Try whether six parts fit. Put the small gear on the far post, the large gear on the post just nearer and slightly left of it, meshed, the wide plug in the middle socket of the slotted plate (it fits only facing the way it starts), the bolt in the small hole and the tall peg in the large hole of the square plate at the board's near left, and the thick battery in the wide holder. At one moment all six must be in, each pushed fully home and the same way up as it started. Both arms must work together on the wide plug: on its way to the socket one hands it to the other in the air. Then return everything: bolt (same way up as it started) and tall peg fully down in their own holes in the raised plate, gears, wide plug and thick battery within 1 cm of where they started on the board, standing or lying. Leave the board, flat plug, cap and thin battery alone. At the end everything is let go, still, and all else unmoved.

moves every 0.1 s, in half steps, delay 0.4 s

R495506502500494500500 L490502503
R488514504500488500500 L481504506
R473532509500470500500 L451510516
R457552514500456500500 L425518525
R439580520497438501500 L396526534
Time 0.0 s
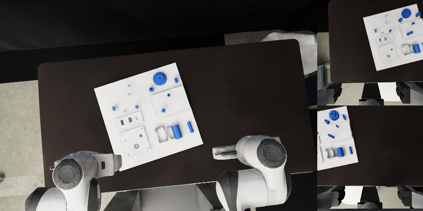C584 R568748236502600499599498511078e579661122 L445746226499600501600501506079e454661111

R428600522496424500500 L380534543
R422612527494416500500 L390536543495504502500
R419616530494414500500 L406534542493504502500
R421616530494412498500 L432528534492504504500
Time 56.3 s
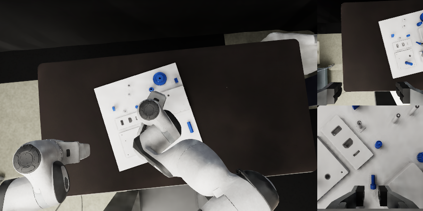C584 R491810267500600499541501591020e544679203 L418752235498600501600501506078e451656128

R499504504
hold
R503492499
R503492497
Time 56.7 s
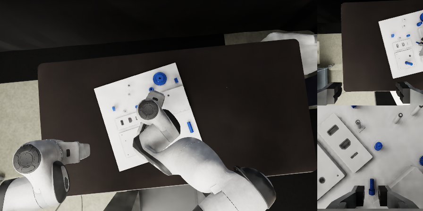C584 R490813269499600500539501592020e543681204 L418752235498600501600501506078e451656128

R503494497
R503494497
R503494497
R503494497
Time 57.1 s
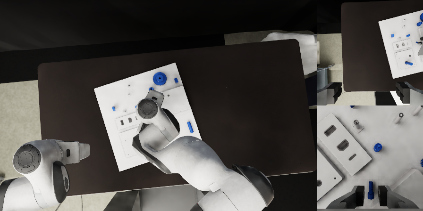C584 R490813269499600500539500592020e543682205 L418752235498600501600501506078e451656128

R503494497
R503494497
R503494497
R504496495
R504496495
R505498493
R505500493
R504500495
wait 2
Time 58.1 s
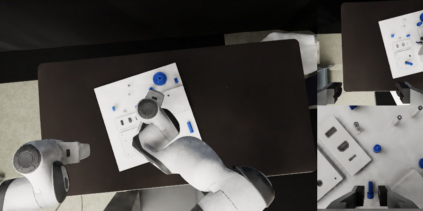C584 R490813269499600500539500592020e543681205 L418752235498600501600501506078e451656128

hold
hold
R498504499
R499506502
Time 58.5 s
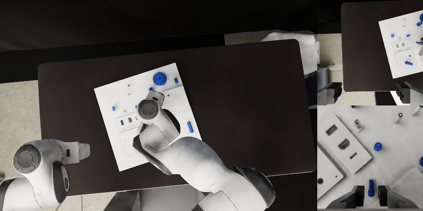C584 R490813269499600500539500592020e543681204 L418752235498600501600501506078e451656128

R499508502501502498500
R499510504
R499514502
R497516501
R497518501
R497518503
R494520504
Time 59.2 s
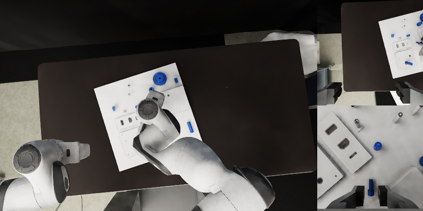C584 R490813269500600500539500592020e543681204 L418752235498600501600501506078e451656128

R494522504
R494524504
R494528504
R493532506
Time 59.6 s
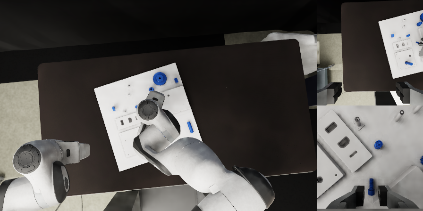C584 R491813268500600500538500592020e543681204 L418752235498600501600501506078e451656128

R493534506
R493536506
R491536507
R490532509
R490530509
R490528511
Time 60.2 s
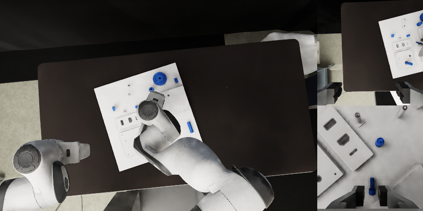C584 R491814268501600499538500592020e542681204 L418752235498600501600501506078e451656128

R488526510
R488526510
R488526510
R488526510
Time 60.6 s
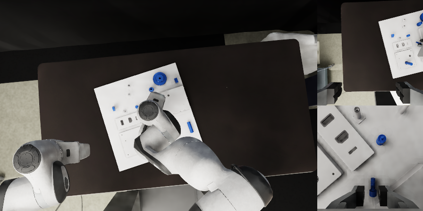C584 R492816267501600499538500592020e542682205 L418752235498600501600501506078e451656128

R489526513
R489526513
R490524511
R490516511
R492508510
R495500509
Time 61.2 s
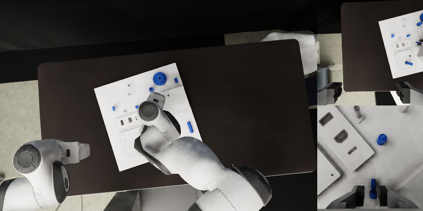C584 R492817267501600500539500592020e542683206 L418752235498600501600501506078e451656128

R497496503
R500494500
R503496497
R504496495
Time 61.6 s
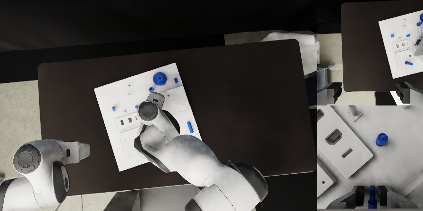C584 R490820269500600500540500592020e541685207 L418752235498600501600501506078e451656128

R504496495
R504496495
R504496495
R504496495
R504496495
R504496495
R504496495
R503496497
R503496497
R501496496
R501496496
R501496498
R501496498
hold
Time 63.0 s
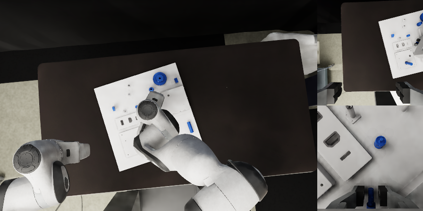C584 R490820269500600500540500592020e540685207 L418752235498600501600501506078e451656128

hold
hold
hold
hold
R500502500500500500480
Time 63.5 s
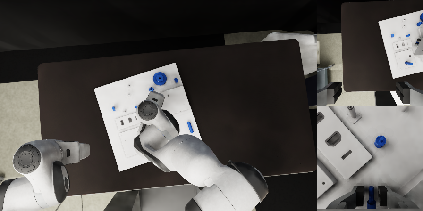C584 R490820269500600500540500592020e541685207 L418752235498600501600501506078e451656128

R500502500500500500480
R500502500500500500493
R499500502500500500493
R499500502500500500493
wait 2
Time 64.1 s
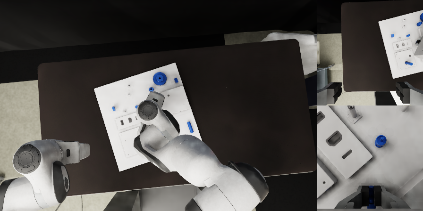C584 R490820269500600500540500592007e541685207 L418752235498600501600501506078e451656128

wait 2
R500488500
R500478500
R500456500
R501440498
R513428505500494500493
R525422507499486502493
R561442525499462502493
R594466541497440501493
R621488553497424501493
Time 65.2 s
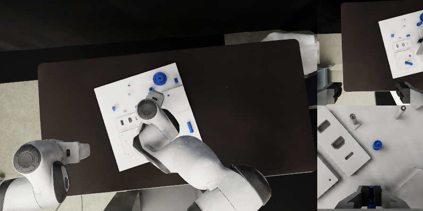C584 R490815270501600501540499592007e542682205 L418752235498600501600501506078e451656128

R631500561497418503493
R618506554497420503493
R598504547499424504493
R565514532499444504493
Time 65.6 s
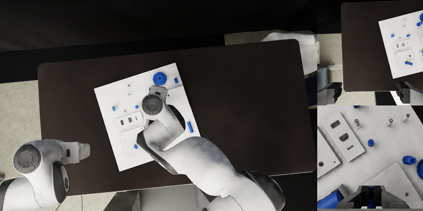C584 R498806274502600501522498598007e548677203 L418752235498600501600501506078e451656128

R538524523499460504493
R515538512499476504493
R500552506499484504493
R493556506500490506493
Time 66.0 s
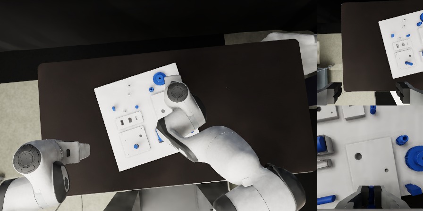C584 R518806283502600501483500599007e558677207 L418752235498600501600501506078e451656128

R490554509500494506493
R491544512502496507493
R492532516502496507493
R493524519502496505493
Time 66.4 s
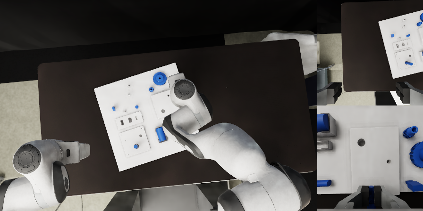C584 R522808284503600500472501596007e561678209 L418752235498600501600501506078e451656128

R493520519502496505493
R494520521502496505493
R494522521502496505493
R494524521502496505493
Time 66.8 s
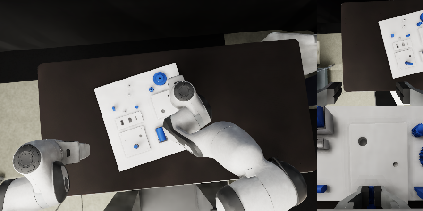C584 R522812283502600499471502596007e560680211 L418752235498600501600501506078e451656128

R494526521502496505493
R494524521502496505493
R494524521502496505493
R494522521502496505493
R494520521502498505493
R495518519
R497514514
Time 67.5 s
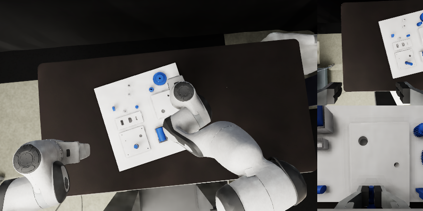C584 R522813283502600499471502596007e560680211 L418752235498600501600501506078e451656128

R497508508
hold
R497496497
R498496495
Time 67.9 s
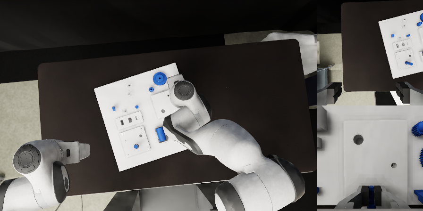C584 R522815285501600500470500595007e560682213 L418752235498600501600501506078e451656128

R498496495
R500496496
R501496496
R501496496
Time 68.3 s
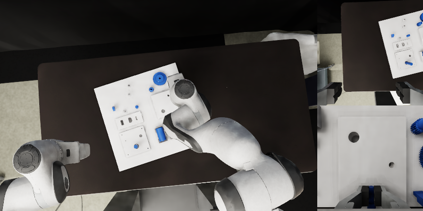C584 R522816286500600500470500595007e560683214 L418752235498600501600501506078e451656128

R501496496
R501496496
R501496496
R501496496
R501496496
R501496496
R501496496
R501496496
R501496496
R501496496
R501496496
R501496496500500500525
R501498496500500500525
R501498496500500500522
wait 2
